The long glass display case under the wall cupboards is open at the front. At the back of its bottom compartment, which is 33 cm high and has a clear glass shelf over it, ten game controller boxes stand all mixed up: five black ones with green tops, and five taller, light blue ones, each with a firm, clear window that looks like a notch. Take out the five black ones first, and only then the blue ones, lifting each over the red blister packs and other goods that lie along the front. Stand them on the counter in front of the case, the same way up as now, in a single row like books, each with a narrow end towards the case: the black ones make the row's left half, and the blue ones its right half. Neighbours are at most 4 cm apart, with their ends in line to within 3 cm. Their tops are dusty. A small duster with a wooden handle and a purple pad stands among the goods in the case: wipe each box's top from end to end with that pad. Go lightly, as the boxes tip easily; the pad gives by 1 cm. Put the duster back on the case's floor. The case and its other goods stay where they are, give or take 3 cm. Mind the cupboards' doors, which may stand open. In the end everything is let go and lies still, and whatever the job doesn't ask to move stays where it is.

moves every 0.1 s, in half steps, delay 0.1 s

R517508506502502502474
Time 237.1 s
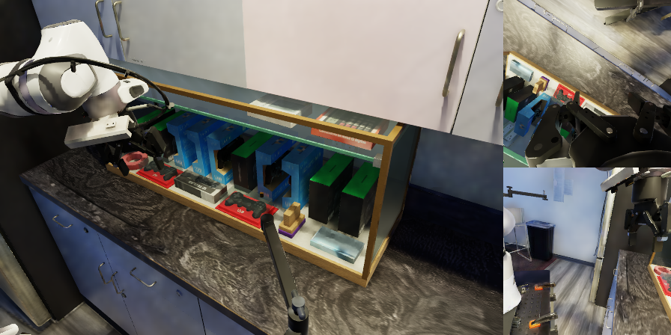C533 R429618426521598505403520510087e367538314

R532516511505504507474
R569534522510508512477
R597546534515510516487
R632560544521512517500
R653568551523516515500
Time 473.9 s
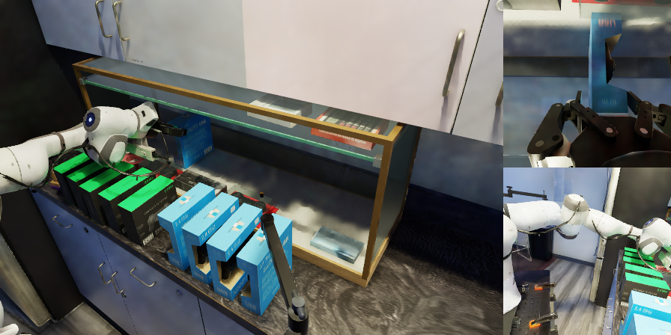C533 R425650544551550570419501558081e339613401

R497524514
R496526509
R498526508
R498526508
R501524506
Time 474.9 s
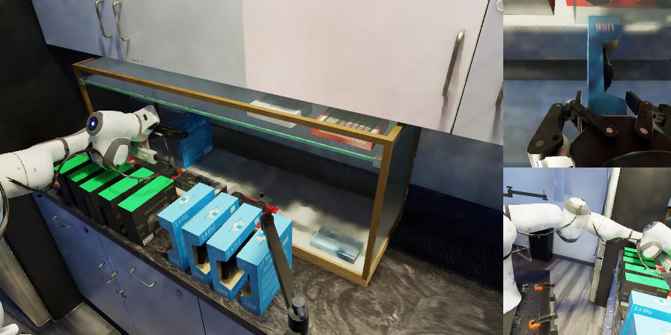C533 R425653545551549571419500558081e341617402

R500494498
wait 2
R498504498
R498504498
R498504498
R498504498
R498504498498500500460
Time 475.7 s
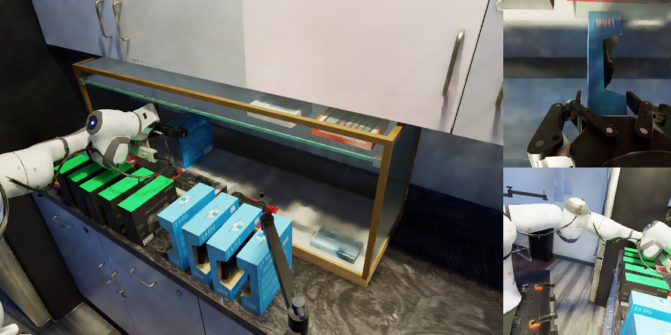C533 R425652546551549571419500558081e341617402

R498504498498500500460
R498504498498500500460
R498502498498500500460
R498502498500500500460
R498502498500500500460
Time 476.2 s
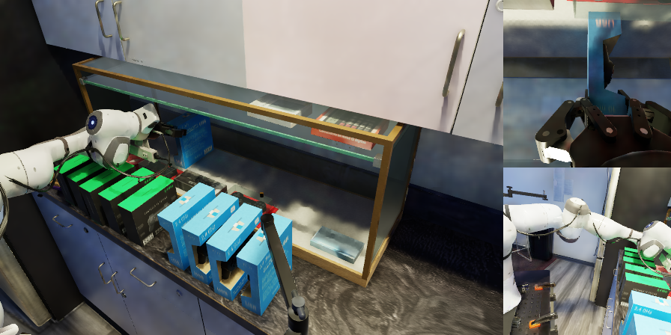C533 R425652546551549571419500558055e341617402

R498502498500500500460
R498502498500500500460
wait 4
R494486488505500497490
R490472481510502492490
R487448468517502487490
R487426458524504483490
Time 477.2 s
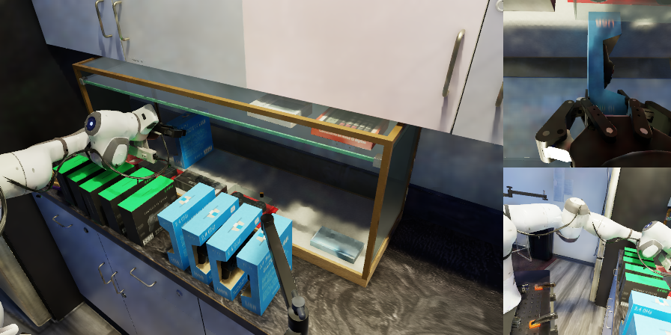C533 R425652545552547571419501559055e339617402

R494410452524506483490
R504404446524508485490e465442482
R515404442521508488490e473436484
R524406438519510490490
R536410430514512493490
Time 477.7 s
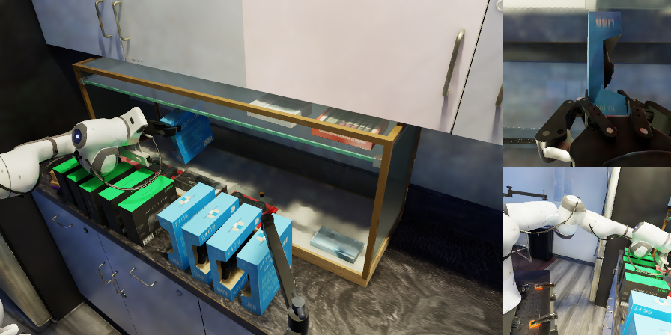C533 R424642537558533574421502561055e332614399

R544412422510516494490
R560424397505518497490
R571432376502518498490
R571446356498516502490
R564462350493512505490
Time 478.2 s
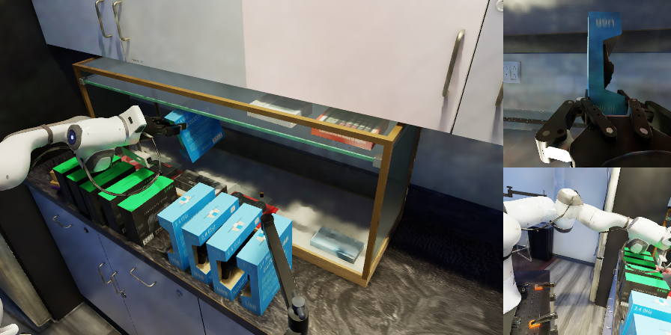C533 R434633521566529569427502569055e326608396

R550474360490508506490
R538480369490504506490
R523480386494500507490e448472458
R514476401497498505490
R506470411499496504490
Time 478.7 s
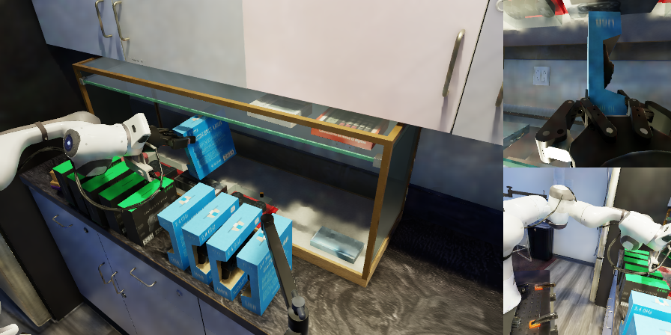C533 R444634497569536563431505572055e316605389

R500466418499496504490
R493466423499494504490
R486464423501492504490
R478466425503490505490
R471466428503490505490
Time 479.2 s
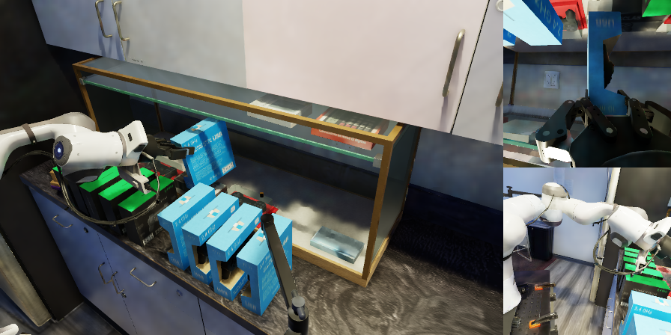C533 R444633481567540562430506571055e308603382

R462468432503488505490
R455470435503488505490
R450472438505486505490
R448476441505486507490
R445480445505486507490
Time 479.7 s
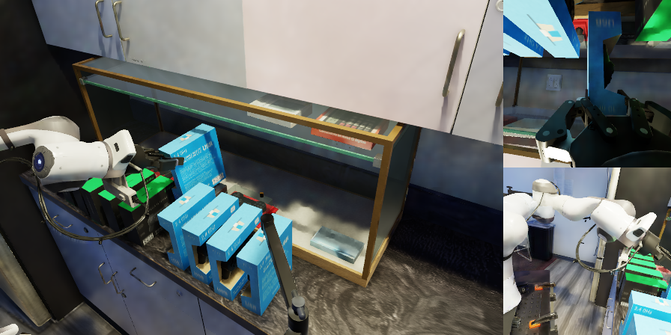C533 R437633467563543565426506567055e300601371

R444484447505486507490
R445492451506486508490
R447498451506486508490
R456508457505488507490
R462516461505490507490
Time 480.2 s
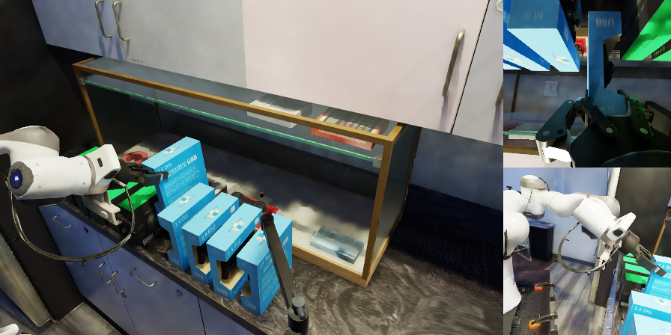C533 R428637455556547568422504562055e293598359

R472526469505490505490
R479536477503492505490
R487546485503494503490
R492548492
R494546499
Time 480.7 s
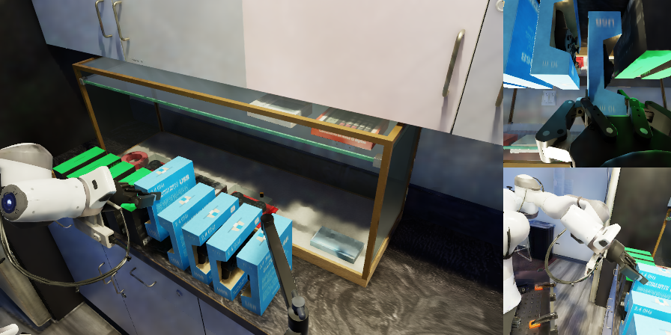C533 R423648446551551569419502559055e290599352

R497542503504498499490
R500530508505498497490
R503518513507498495490e494550509
R509500516510498494490e494546509
R512486519510500494490
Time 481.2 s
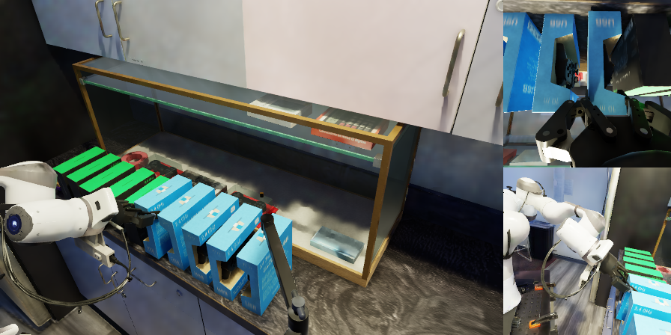C533 R421660443549553569419500558055e289602352

R512480521508500494490
R510480521507500495490
R508478520507500497490
R508478520507500497490
R508480520507500497490
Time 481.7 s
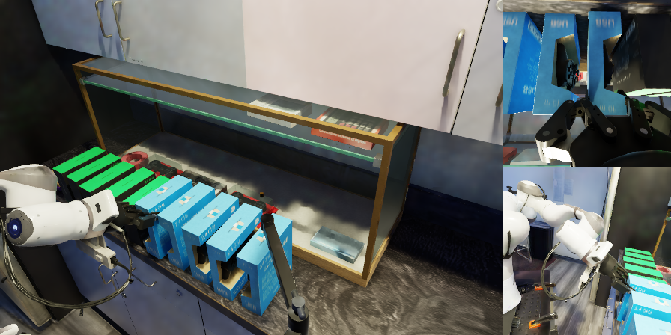C533 R421661443550552569418501558055e288605352

R508480518507500497490
R507484516
R506490510
R503494505
hold
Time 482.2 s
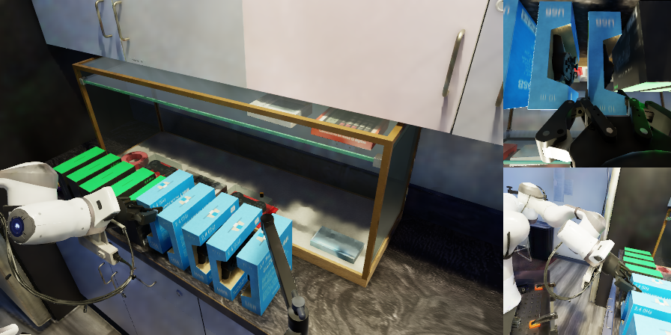C533 R422658446551549571419501558055e288607353

hold
R497502497
R497502497
R497502497
R497502497
R497502497
R497502497
R497502497
R497502497
R495512495
R493520494
R494530492
R492536490
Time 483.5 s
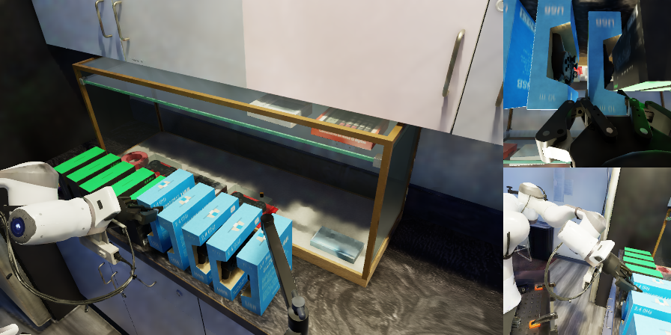C533 R422659446551549571418500558055e289607353

R494530490
R498520491
R499510494498500500514
R499508494498500500507
R499508494498500500507
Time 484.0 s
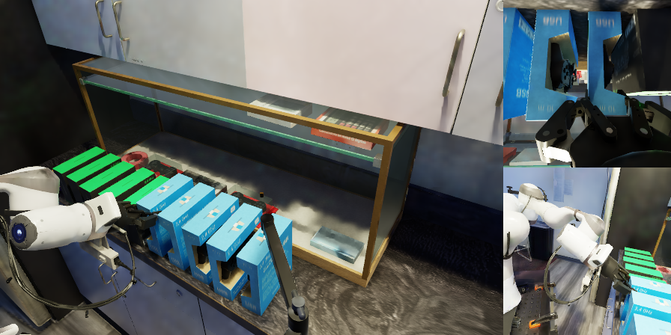C533 R421662446550549571418500558057e288607353

R499508494
R499508494
R499508494
R499506496
R498504498
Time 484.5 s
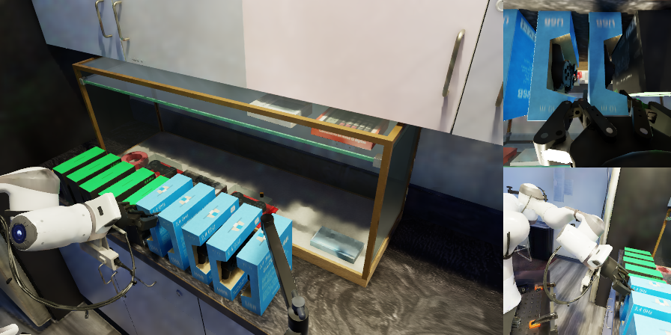C533 R421662445550549571418500558061e288608353

hold
hold
hold
R498478498
R495456493498500502500
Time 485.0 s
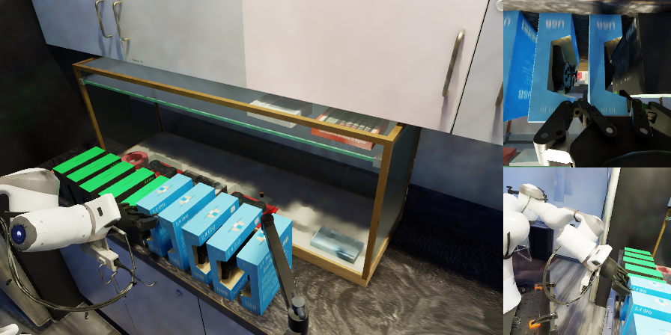C533 R421663445550550571418501557061e288608352

R492432488495500503505
R487418483494502507505
R484424482494502509500
R484436480493502511500e511404459
R475454494493502515500
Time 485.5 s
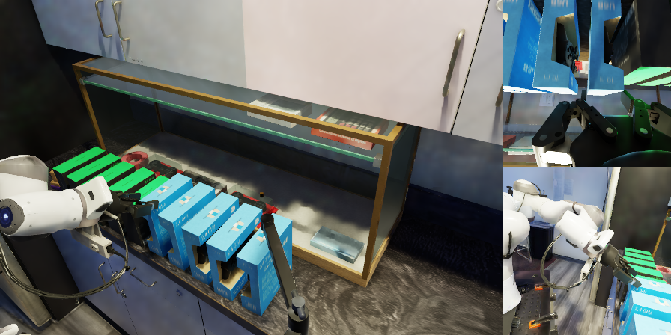C533 R420650444550550571417503556067e287603348

R465468509492502517500
R442482540491498523495
R424490565488496524495
R404496591488494526500
R394500607488492526500
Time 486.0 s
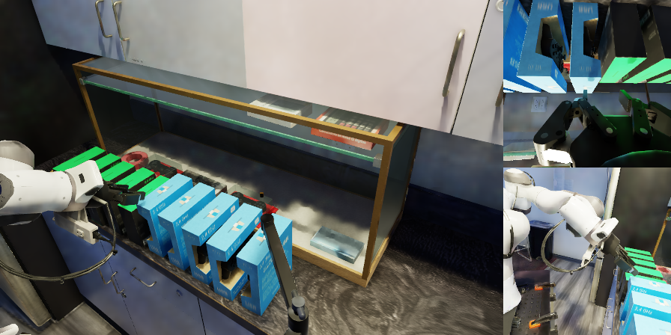C533 R410646448542559569415499553061e288593342

R385500622488492524500
R379502629488492524500
R372502633489492520500
R371498635490494516500
R373494636491494512500
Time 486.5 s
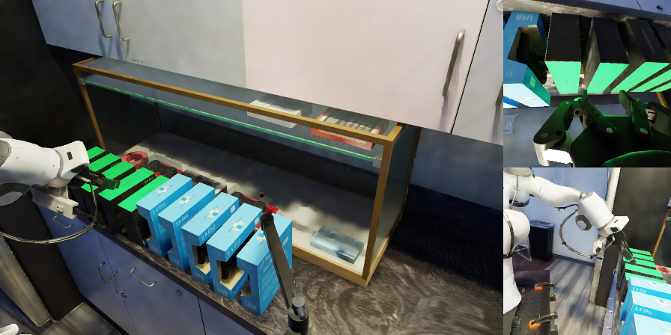C533 R384650467527571565411492545061e292584342

R373488638492496508500
R371484637495496505500
R367482636495496503500
R365484634496496501500
R366486632495496497500
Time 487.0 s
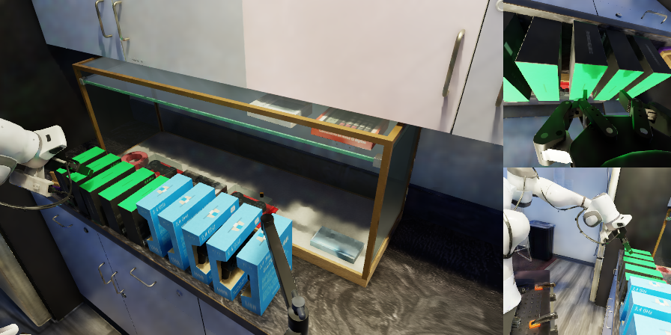C533 R356652487520577561409491540061e293585346

R375490628495496495500
R384494624495498493500
R403498612496498491500
R420498601498498491500
R437498588500498492500
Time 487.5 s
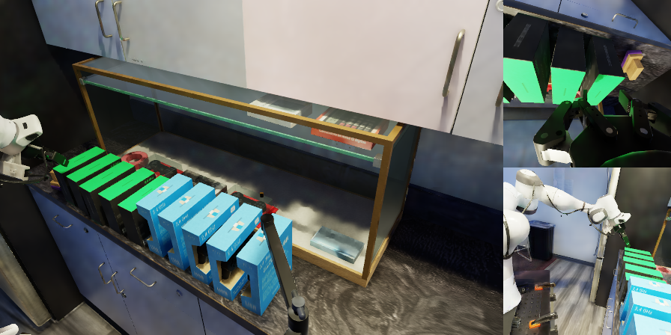C533 R330654504517580558407494536061e292594353

R448496578499500494500
R453494572499500494500
R452494567
R453496565501498496500
R453500565
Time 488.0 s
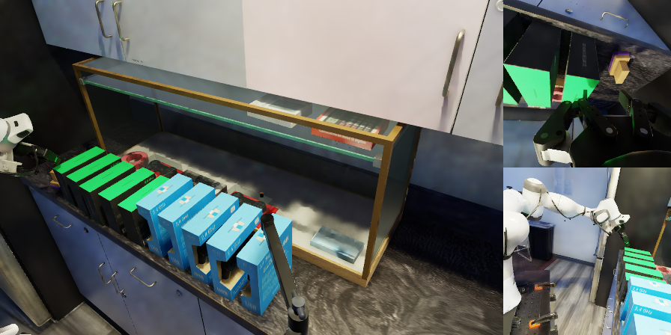C533 R318658513519581556406498534061e292602360

R453504563501498496500
R455506562
R456510560501500496500
R458512560
R461514557501500496500
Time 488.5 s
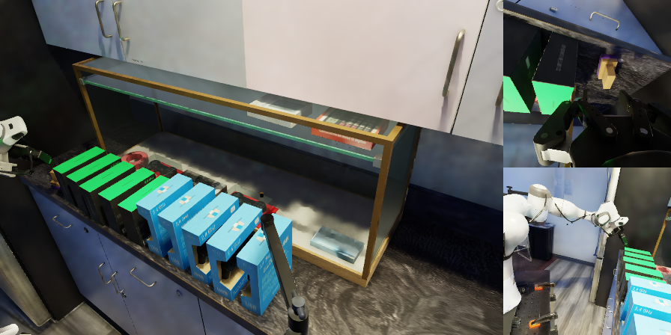C533 R309664519519581555405500532061e294608365

R463514555
R477502546
R489488539e525496534
R497478530e521486527
R500470527
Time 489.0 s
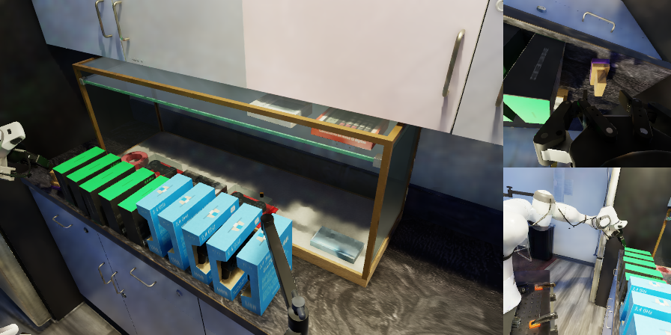C533 R303671523520582554405502532061e297613370

R498466526
R498464526
R497466522
R497474516
R496486507
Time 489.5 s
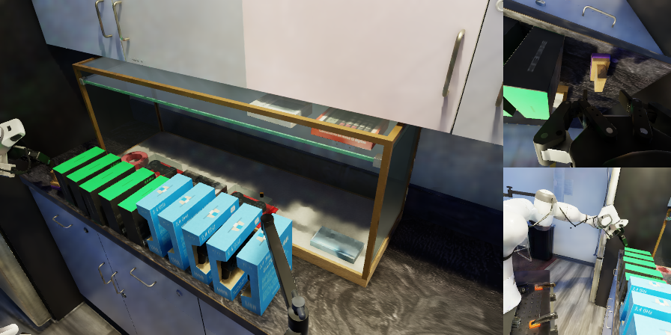C533 R304668526521581555406502533061e298612372

R496498501
R497504497
R498508498
R503506497
R502504498
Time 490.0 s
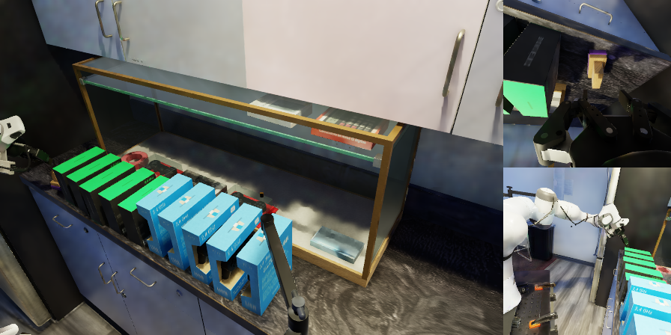C533 R303666527519581556405500532061e299610373

R504500499
R504500499
R504500499
R504500499
R504500499
R507514504502500498500
R509528506507500497500
R511550515511498496500
R513570523513498495500
R515578532513498495500
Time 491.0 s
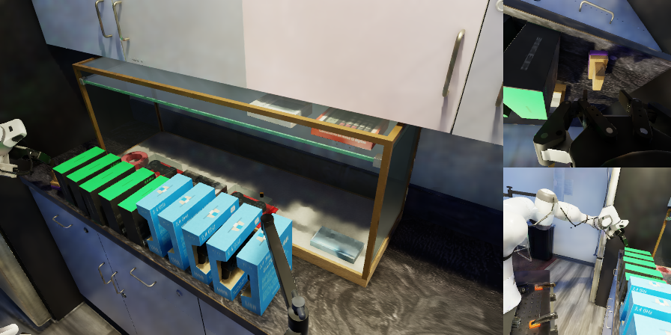C533 R304670528520579558405501532061e299612373

R516576538515500495500e521552527
R513566544515500497500e527544535
R508556545513498499500
R505540542508498500500
R502530537506498499500
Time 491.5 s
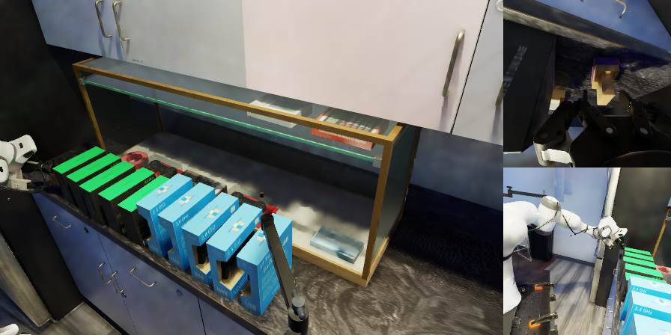C533 R307682532523574564405502532061e301620376

R501522533
R498520528506500501500e526510528
R497518522e522506521
R497514516
R495508511
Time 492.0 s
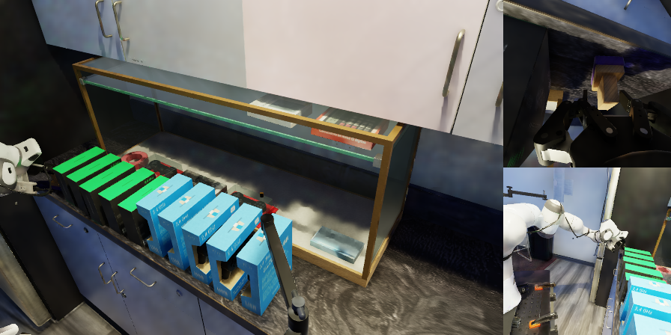C533 R308686536524571566405502532061e304622380

R496502507
R496502507
R497502505
R499502506
hold
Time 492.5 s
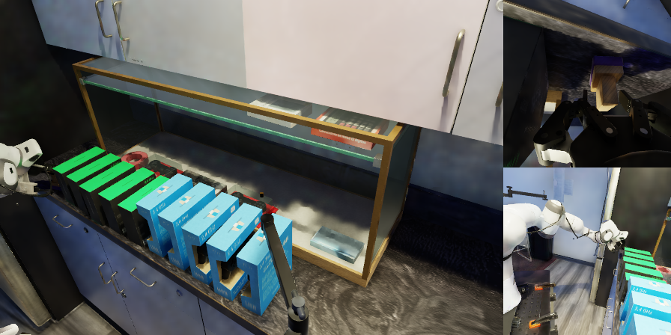C533 R308686537523571567405501532061e305623381

hold
hold
hold
hold
hold
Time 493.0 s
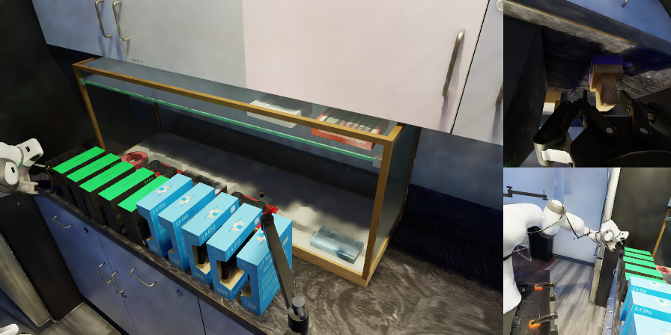C533 R307686538522571567405500532061e306623381

hold
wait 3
R501500496498500498460
R501500496498500498460
R501500496498500498460
R501500496498500500460
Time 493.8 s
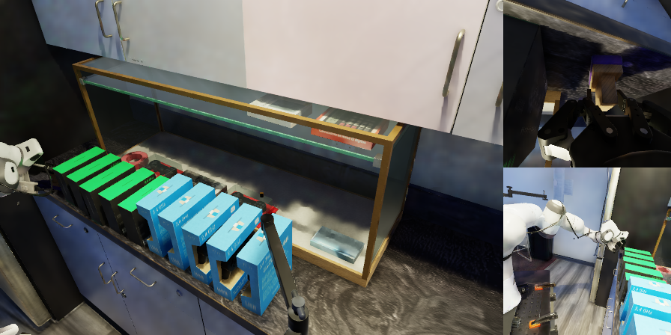C533 R307686538522571567405500531044e306622381

R501500496498500500460
R501500496498500500469
R501500496498500500476
R501500496498500500477
R501500496498500500477
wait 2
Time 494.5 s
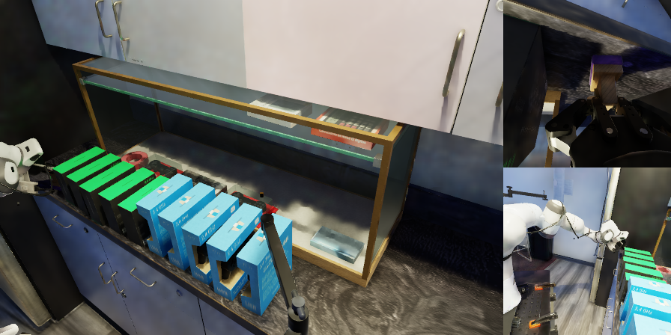C533 R307686538522571566405500531023e306622381

hold
hold
R500488492496500501490
R497474485491500502490
R495456478489500504490
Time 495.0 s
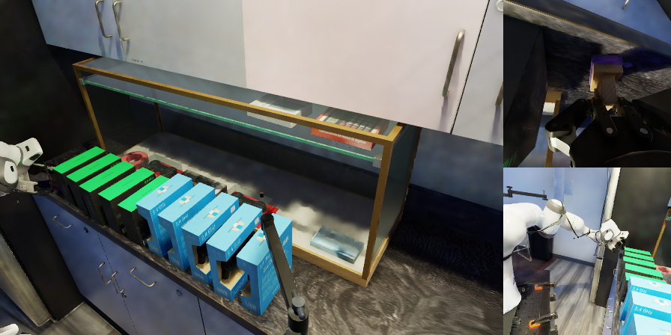C533 R307686537522572565405501531023e306621381

R494442474488500506490
R496434472488500506490
R498432471489500504490
R504432472491500502490
R508434475493500503490
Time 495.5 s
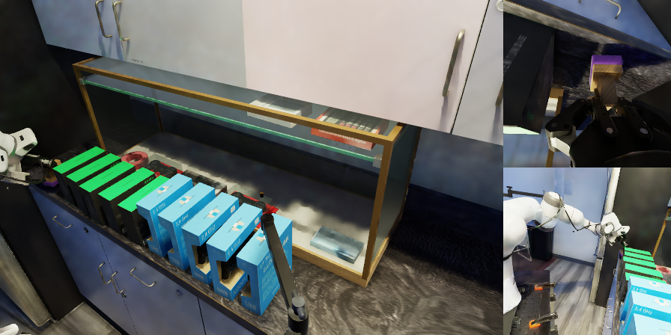C533 R306677532520578559405501531023e303613379

R511438478
R515440479498500500490
R517440479
R519438480500498498490
R520438482
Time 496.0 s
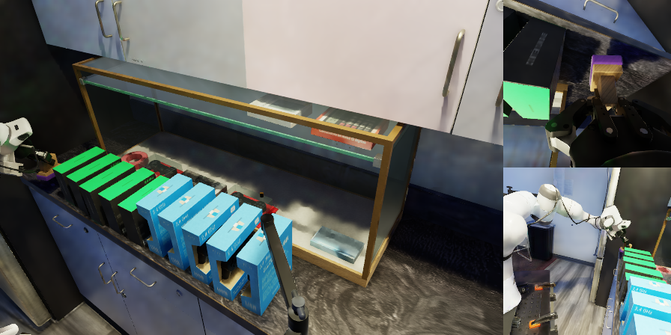C533 R307668528519581556405501530023e302604375

R522436482505496497490
R523436481505496497490
R525434481507496497490
R525434481506496499490
R526432483506496499490
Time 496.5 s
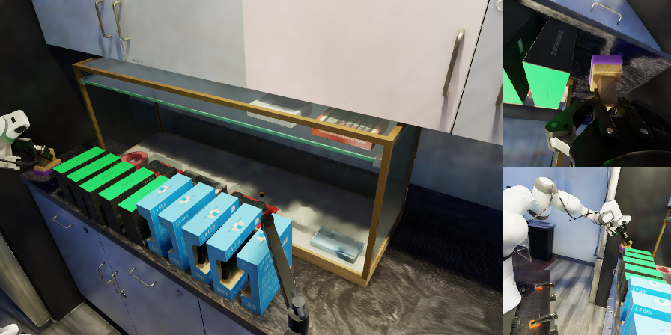C533 R310660523518581556404502528023e300598370

R526432483506498499490
R528430484506500499490
R529434482506498499490
R531436478506498499490
R534442477506492499490
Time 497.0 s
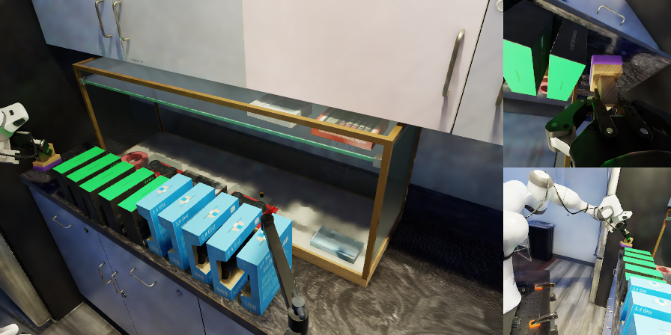C533 R314653518517581555404503526023e299591365

R534446477510488500490
R531450482512486501490
R527452488516484502490
R523456491518484504490
R520458494520484504490
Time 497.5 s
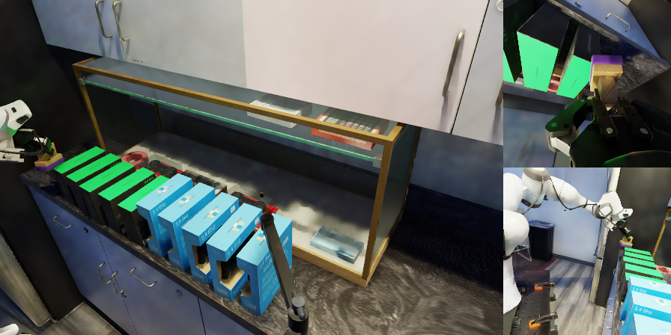C533 R320649512514582556402505519023e300583361

R517460496521484505490
R519458498521484505490
R519458498521482505490
R523456499521482505490
R523454499521484505490
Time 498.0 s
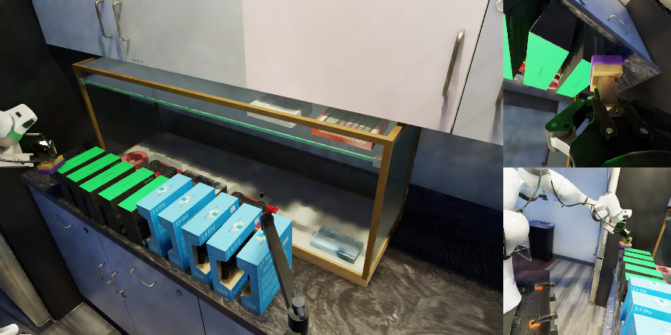C533 R322649508507579561400503507023e303576358

R525454499521486505490
R525454506520488504490
R528456510520492504490
R529458515518496504490
R531460519518500504490
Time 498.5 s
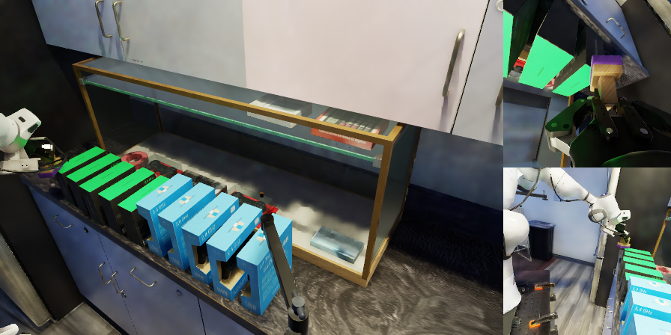C533 R323650505498576565400502495023e309568356

R530460523516502503490
R529458525514506503490
R529458527514508501490
R529458527514508501490
R531460527514508501490
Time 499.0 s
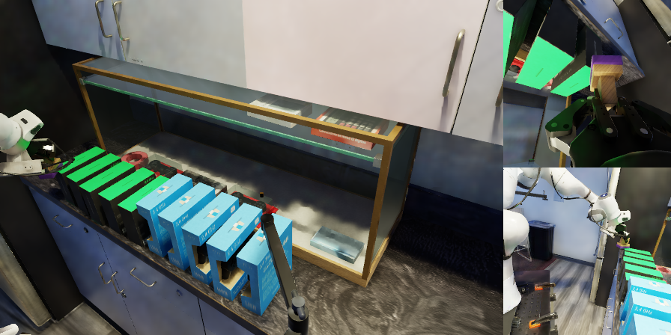C533 R323649504495575566400500492023e312565357

R527464525512506501490
R516472520508504502490
R505480515
R498490510
R495500505
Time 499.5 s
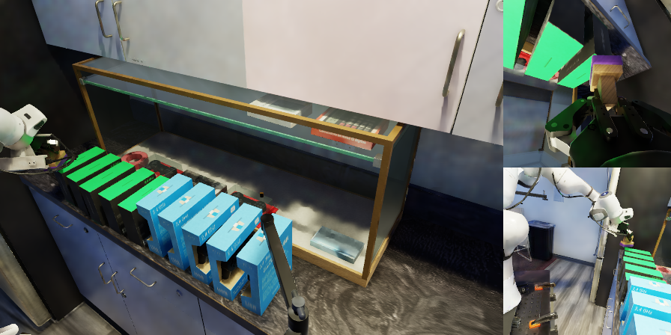C533 R327644507496572570400500495023e314564358

R496504501
R498506500
R502504500
R504502501
R504502501
R504502501
R504502501
R504502501
R504502501
R504502501
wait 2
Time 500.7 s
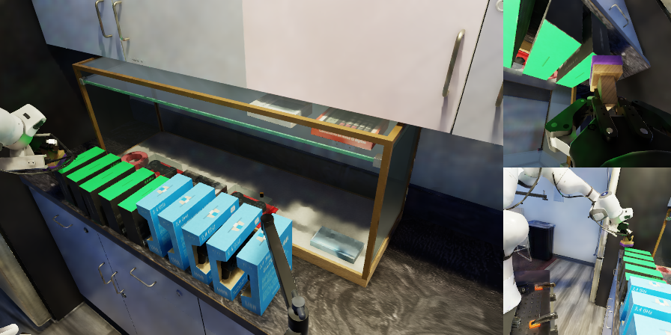C533 R327645507496572570400500495023e314564358

hold
hold
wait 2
R496500499
Re475520492
Re452538485
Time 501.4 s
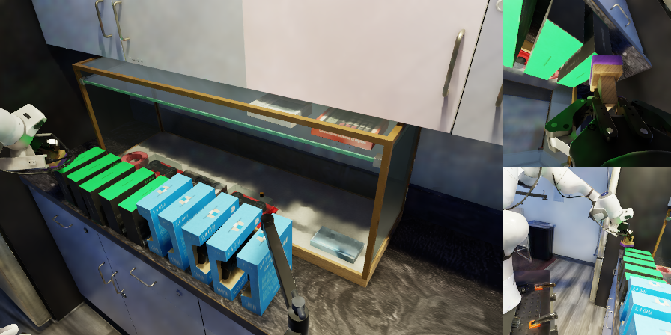C533 R327645507497571570400500495023e312565358

R496502499e435558479
R494502499e425572479
R498504502e424582481
R502504502e428590484
R503504503e434592485
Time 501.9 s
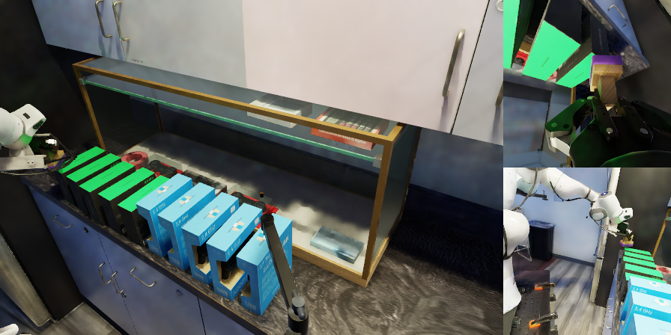C533 R326644507496572570400499495023e303574355

R505502503e439594488
R506500501e447594488
R504498499e461576491
R502498498
R501498496
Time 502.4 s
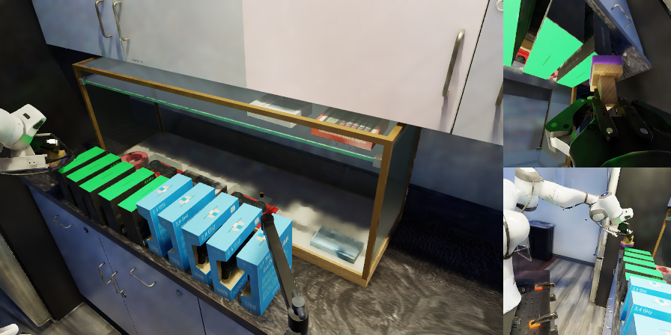C533 R327645508498571570400502494023e293589353

R499498496
R499496496
R499496494
R499498494
R499502494
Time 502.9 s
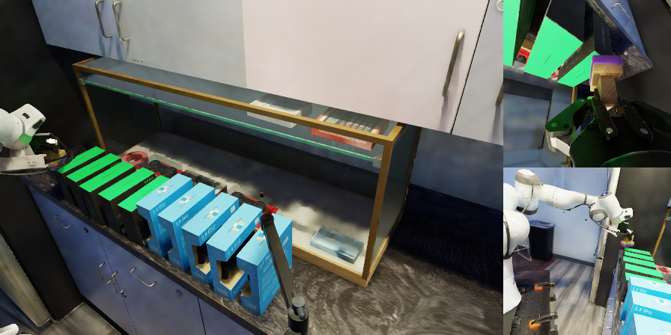C533 R327645508498571570400502495023e292593352

R499502494
R499502496
R497500495
R495500497
R495500497
